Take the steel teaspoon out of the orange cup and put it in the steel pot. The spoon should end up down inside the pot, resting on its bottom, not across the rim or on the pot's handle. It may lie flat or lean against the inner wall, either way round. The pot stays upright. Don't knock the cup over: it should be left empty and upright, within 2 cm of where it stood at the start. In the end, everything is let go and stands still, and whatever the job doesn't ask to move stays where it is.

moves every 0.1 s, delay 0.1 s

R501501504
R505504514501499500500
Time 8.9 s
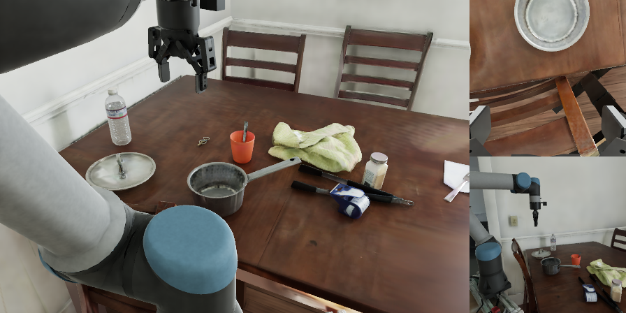C533 R475567415498600499583501445085

R510509529503497499500
R515514544505495499500
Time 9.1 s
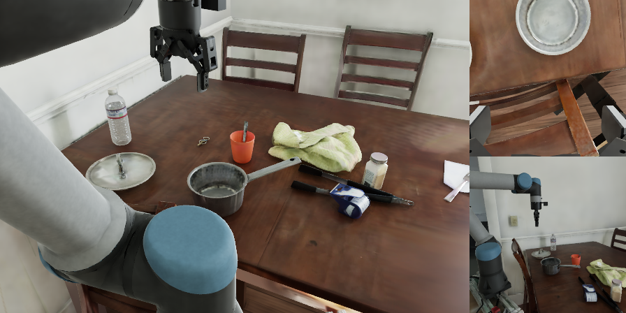C533 R476568418498600500584502445085

R519520556506494498500
R524526566506493498500
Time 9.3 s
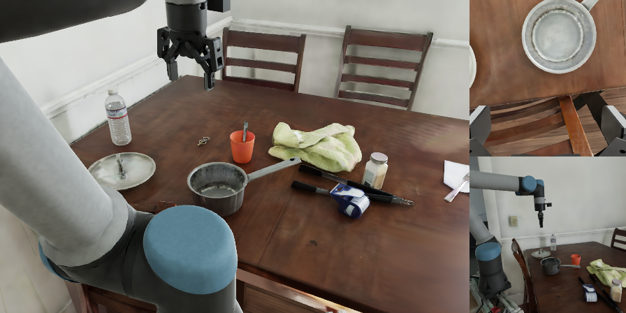C533 R478571427499600504586503448085

R527533572507492497500
R530539575508492497500
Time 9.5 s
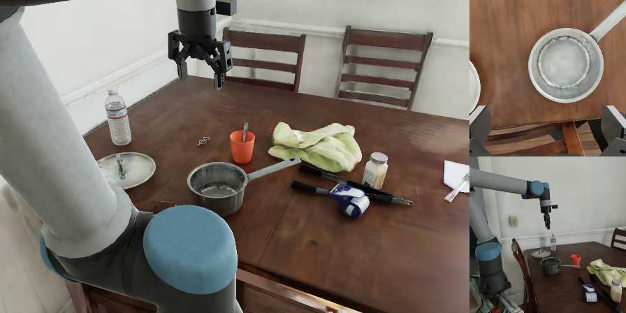C533 R483575439501600508588503452085

R530545575509491497500
R531550573508491497500
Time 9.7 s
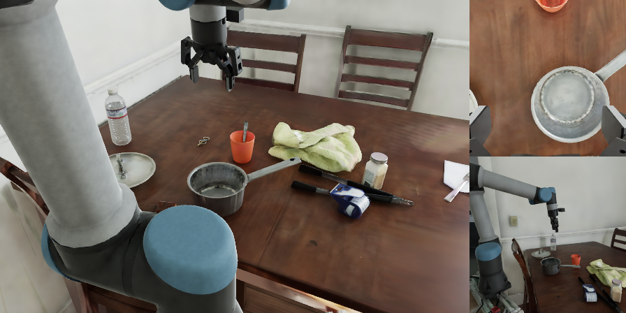C533 R488583453502599514590504457085

R530553569508491496500
R529555563508492495500
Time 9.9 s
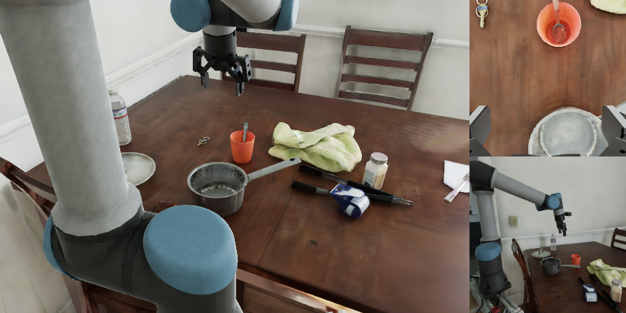C533 R493591467503598520593504463085

R526555555507492495500
R523553546506493496500
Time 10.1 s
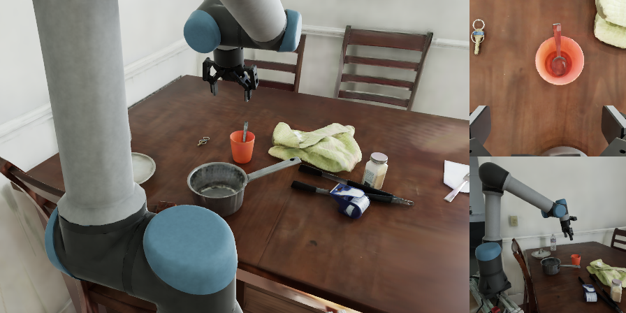C533 R498601478505597525595503468085

R520548537505494496500
R517541529505495497500
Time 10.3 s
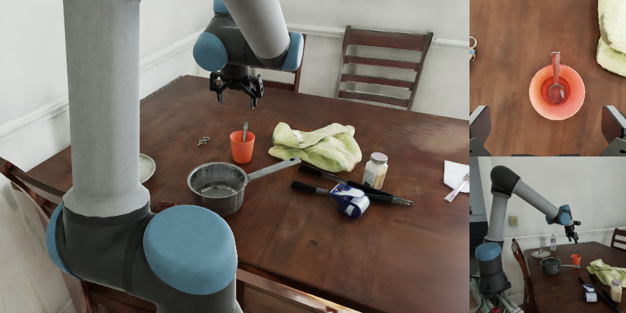C533 R502610487507595529596502473085

R512532520503496497500
R508520511502497499500
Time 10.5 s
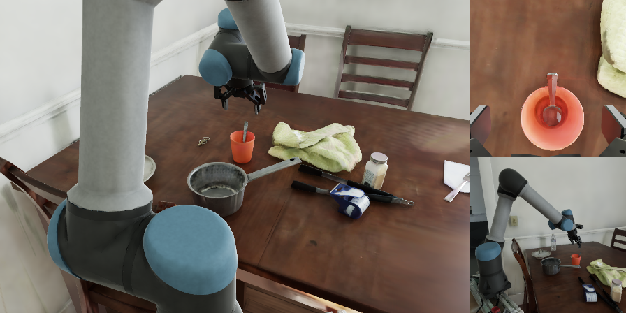C533 R505617492508594533597501476085

R503510504
R501504501
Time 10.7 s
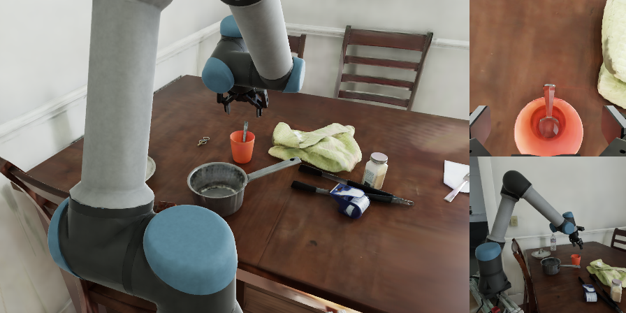C533 R506620494508594534597500477085

R500503499
R500503499
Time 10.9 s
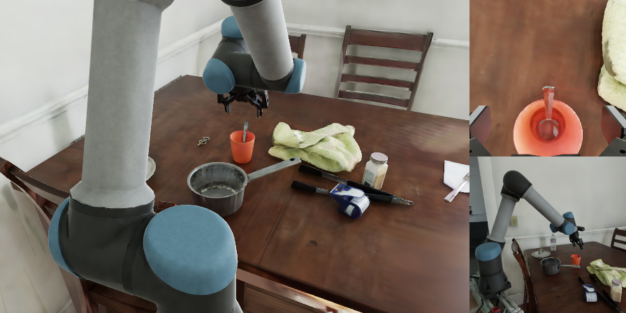C533 R506620494508594534597500478085

R500503499
R500503499
R500502499
hold
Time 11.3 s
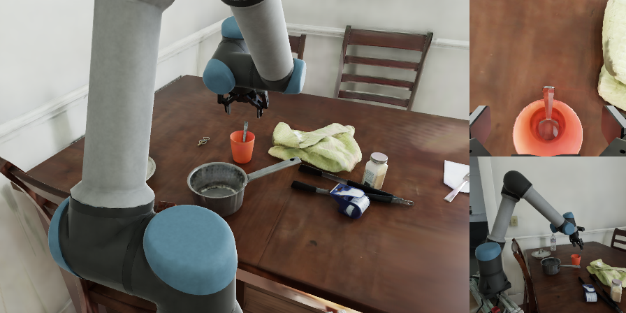C533 R506621494508594534597500478085

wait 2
R501505503500500500460
R502510506500500500460
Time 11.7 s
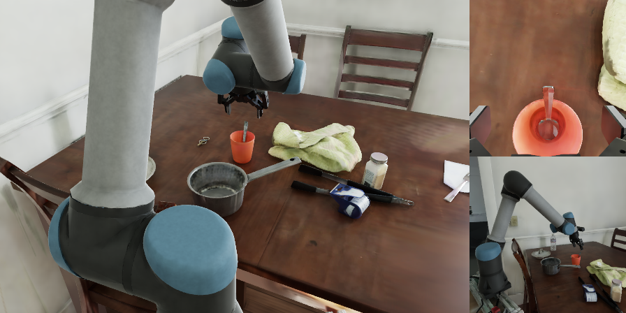C533 R506621494508594534597500478084

R503513510500500500460
R504512511500499500469
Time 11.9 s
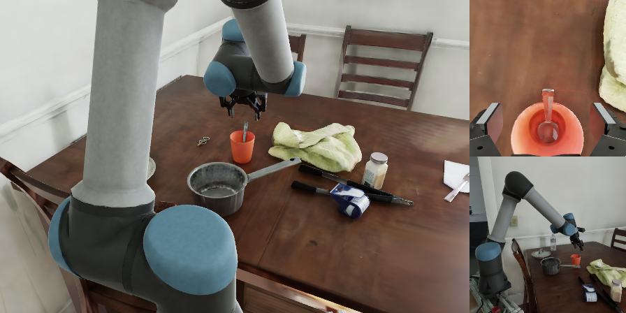C533 R507623495508594534597500478060

R504511511500499500485
R503512509500499500493
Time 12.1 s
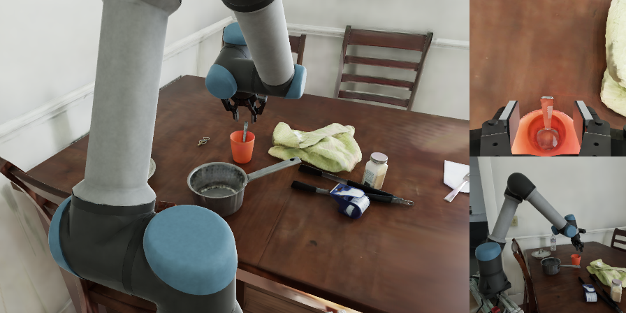C533 R507626497507594534598500478040

R502513508
R501514507
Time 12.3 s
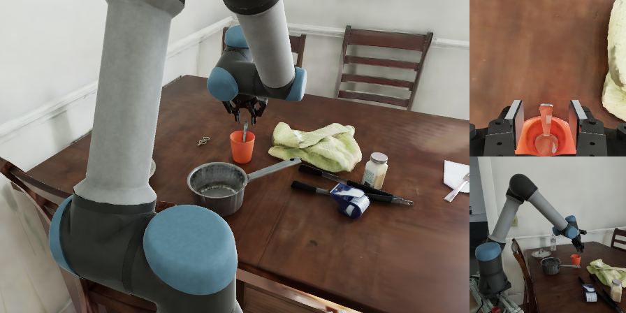C533 R508628499507594533598500478036

R501510506
R501506505
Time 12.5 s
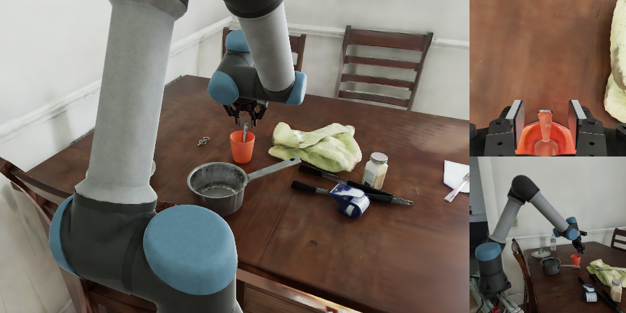C533 R508631499507594533598500479036

R500502504501500499464
R500501503501500499464
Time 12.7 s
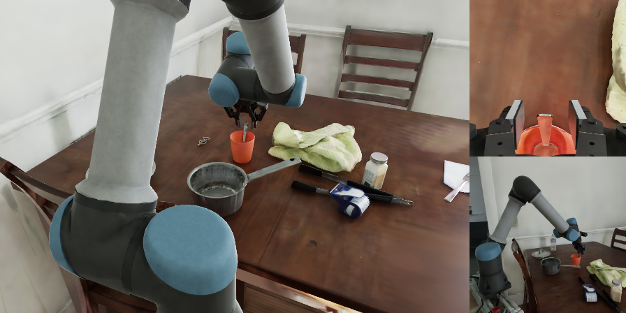C533 R508632500507594533598500479035

R500500502501500500466
R499500501500500500482
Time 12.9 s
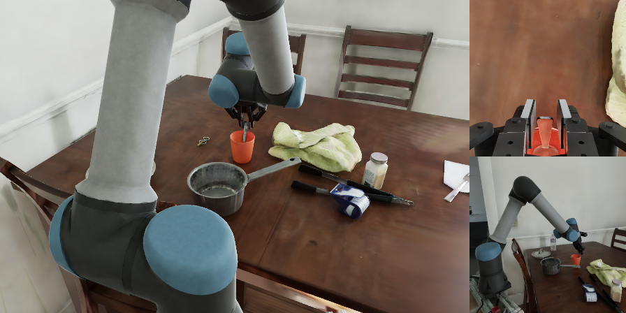C533 R509632500508594534598500478015

R499500501500500500489
R499500501500500500489
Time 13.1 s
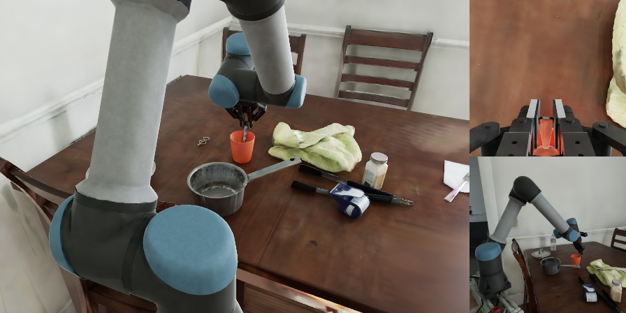C533 R508632500507594534598500478012

R500493502500500500489
R501485503
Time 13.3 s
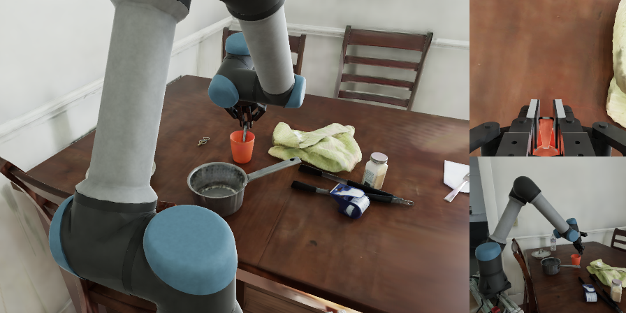C533 R508632501507594534598500478012

R502468506
R502456509
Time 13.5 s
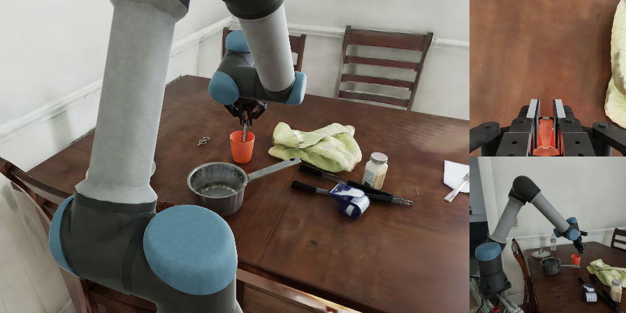C533 R509630501507594533598500478012

R502447511
R502446511
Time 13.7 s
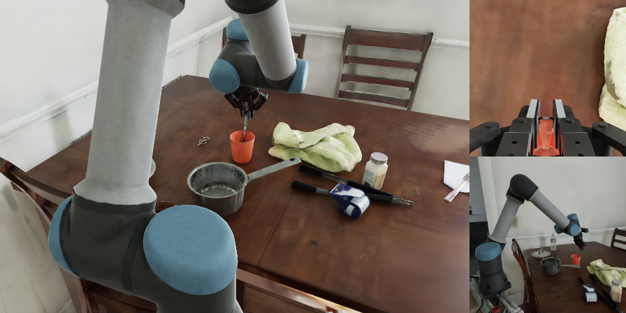C533 R509622502507594533598500478012

R501446508
R500445504
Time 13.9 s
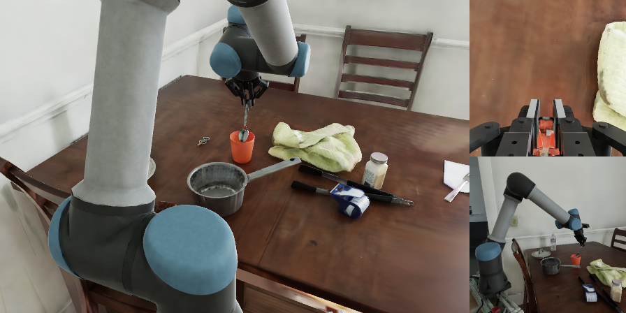C533 R509613504507594533598500478012

R499464501
R499481501
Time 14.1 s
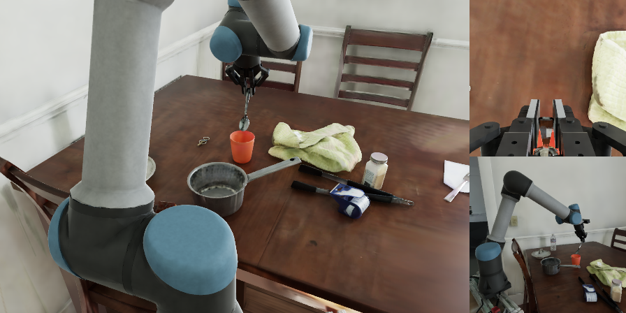C533 R510605505507594533598500478012

R499496501
R499496501
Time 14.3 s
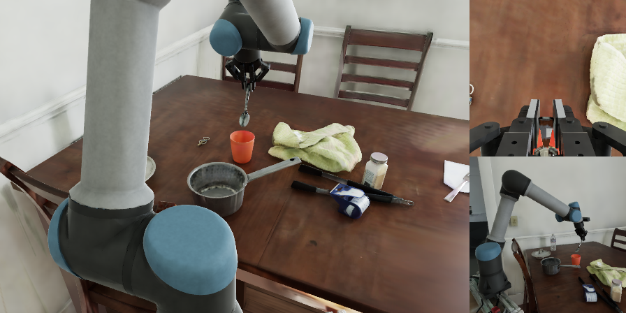C533 R510602505507594533598500478012

R499496500
R499496500
R499497500
hold
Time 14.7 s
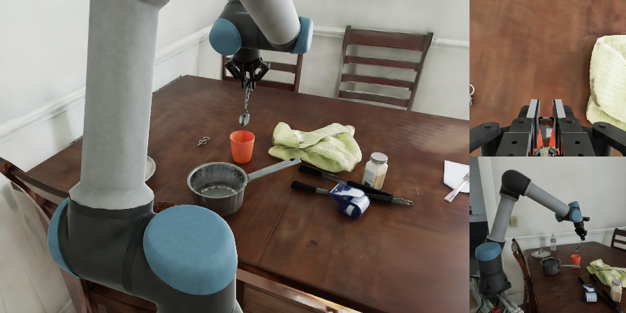C533 R509602505507594534598500478012

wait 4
R495505485497500501490
R483517446488500503490
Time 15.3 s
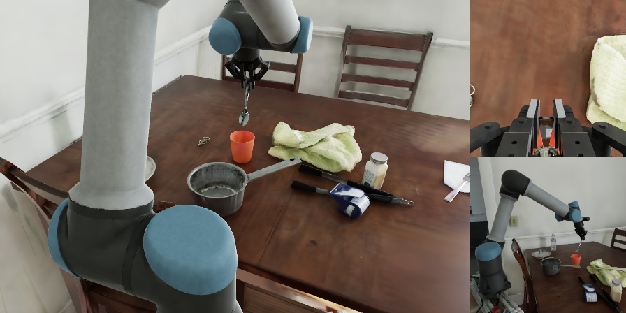C533 R509602504507594533598500478012

R468531397478500505490
R458538363472500506490
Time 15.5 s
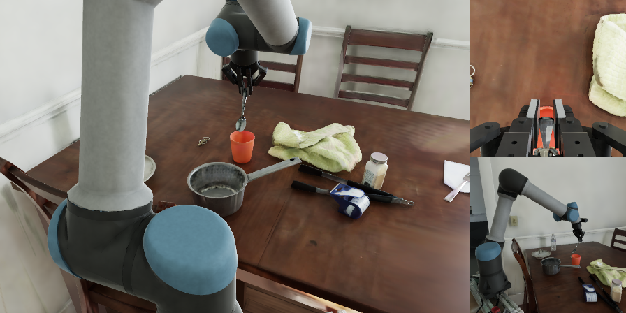C533 R506605493505597525598500478012

R457536363473500506490
R468525399481500505490
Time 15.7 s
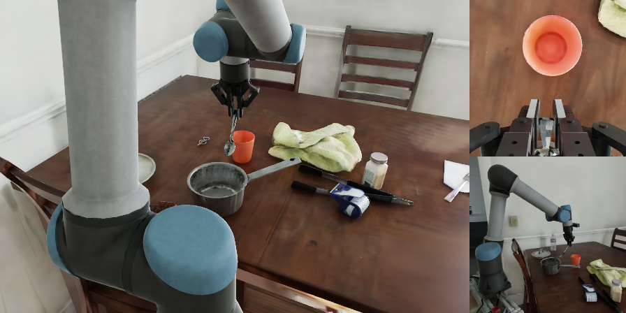C533 R498612468502600507598500478012

R485512452491500502490
R496504487
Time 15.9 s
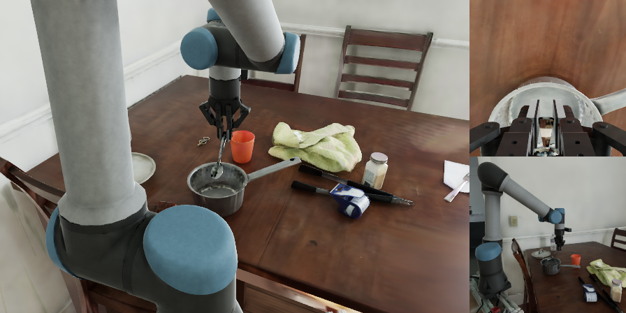C533 R493616451499600496598500478012

hold
R500502499
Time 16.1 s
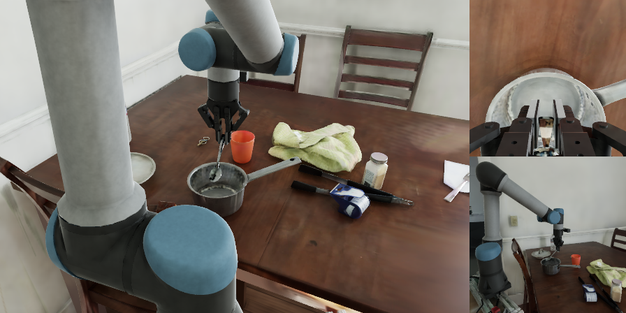C533 R493616449499600495598500478012

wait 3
R500507499
R500513497
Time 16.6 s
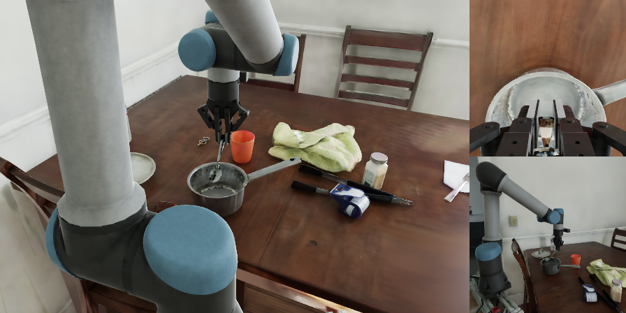C533 R493617449499600495598500478012

R499517496
R500517496
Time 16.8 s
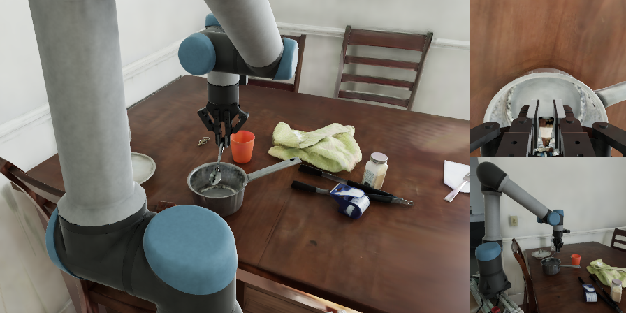C533 R493619449499600495598500478012

R500518497
R500518497
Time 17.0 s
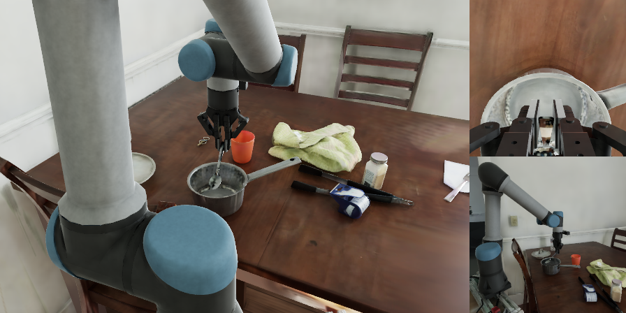C533 R492622448500600495598500478012

R499518496
R499517496
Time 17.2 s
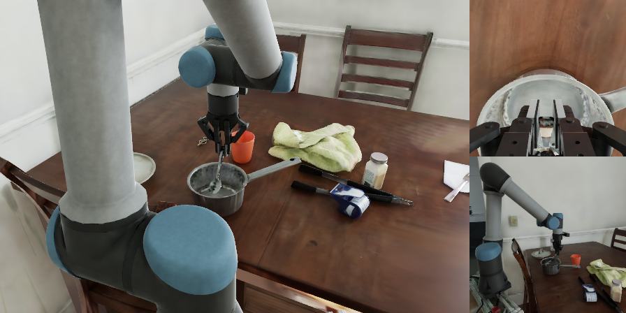C533 R492625448500600495598500478012

R499517496
R500517496
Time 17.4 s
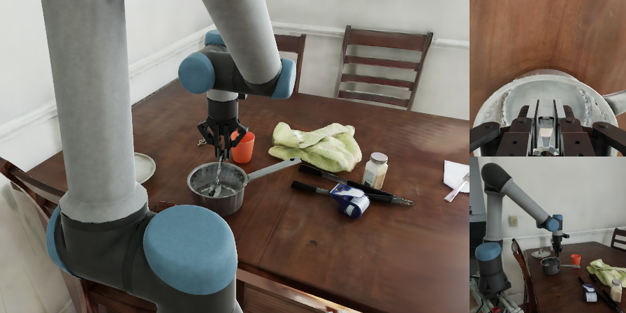C533 R492628447500600495598500478012

R500518496
R500518496
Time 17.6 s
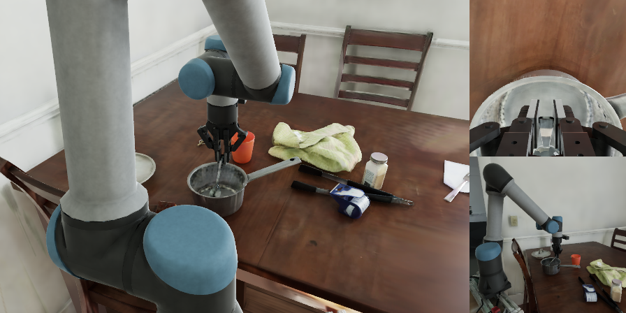C533 R492631446500600495598500478012

R500518497
R500518498
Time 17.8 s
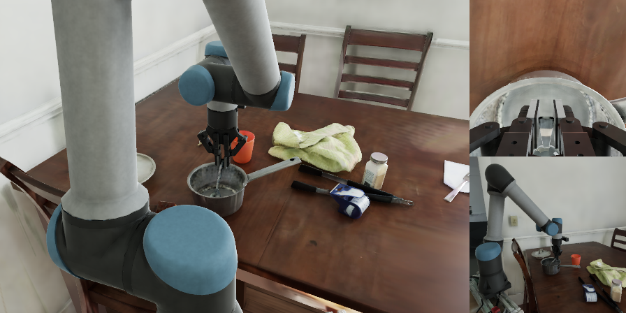C533 R492634446500600496598500478012

R500515499
R500511500
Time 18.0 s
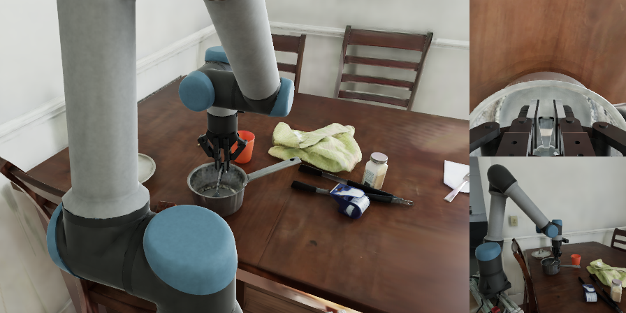C533 R492637446499600495598500478012

R500508500
R500506499499500501515
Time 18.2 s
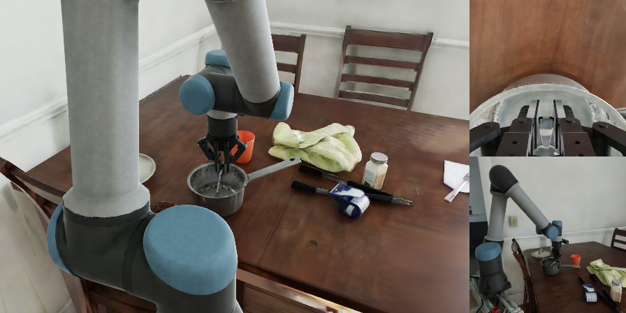C533 R492638446499600495598500478012

R500505499499500501515
R500503499499500500515
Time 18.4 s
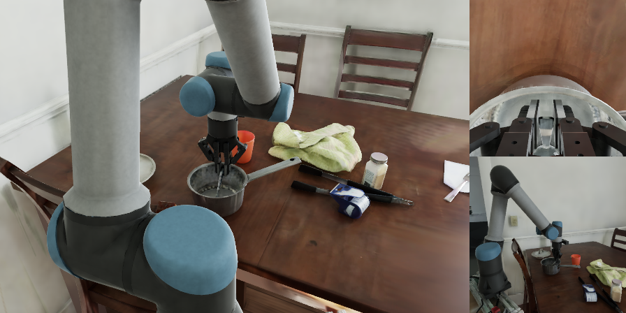C533 R492639446499600495598500478016

R500502500500500500505
R500492500
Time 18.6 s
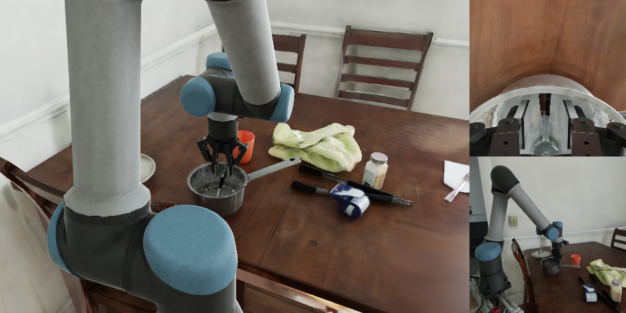C533 R492640446499600495598500478026

R500483500
R501464500
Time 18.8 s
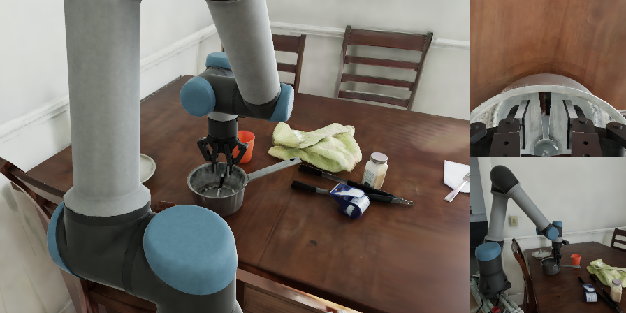C533 R492638445499600495598500479026

R501451501
R501441501500500500540
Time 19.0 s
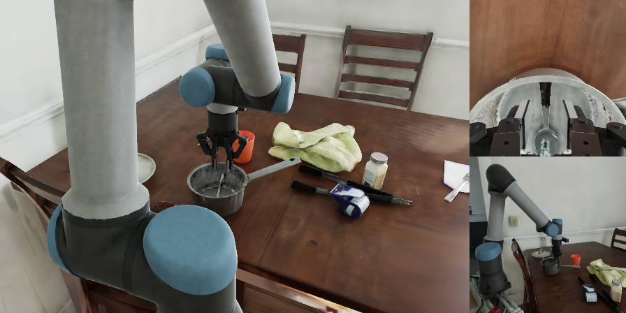C533 R492632445499600494598500479026

R501441501500500500540
R501462501501500500540
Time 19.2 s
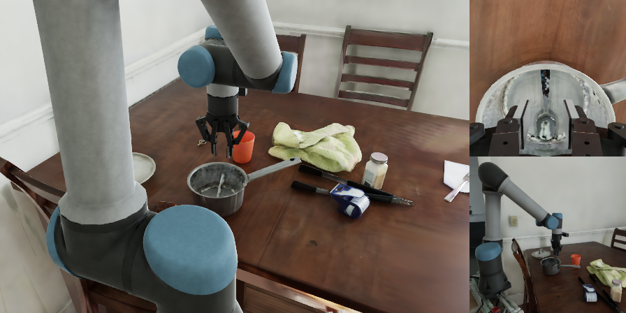C533 R492621445499600494598500479034

R501483501501500500540
R500499501500500500531
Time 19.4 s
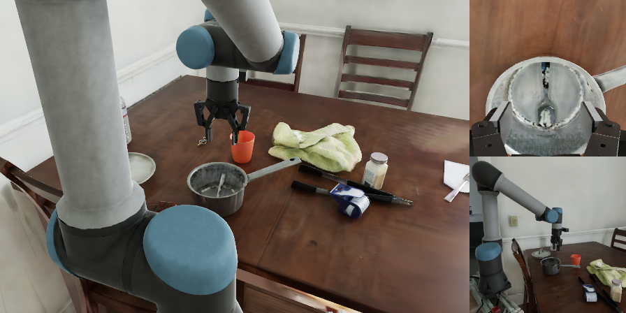C533 R492615445499600495598500479060

R500499501500500500519
R500499501500500500506
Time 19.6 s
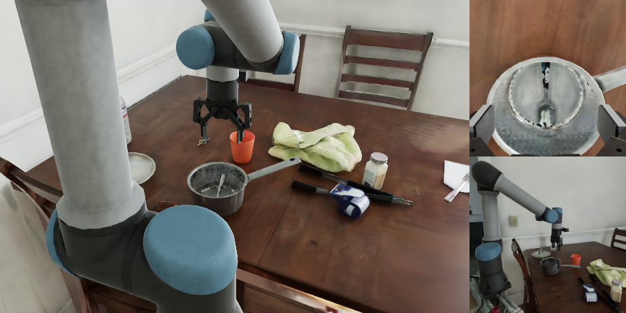C533 R492615446499600495598500479082

hold
hold
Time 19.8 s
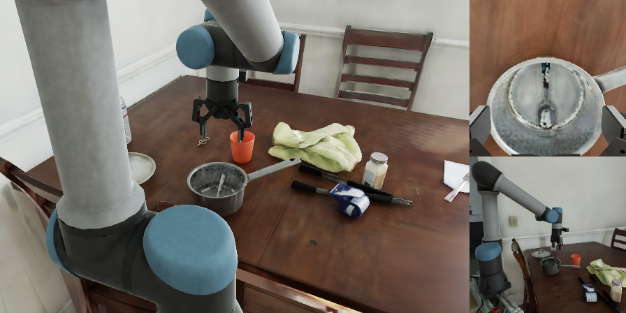C533 R492615446499600495598500479085

hold
hold
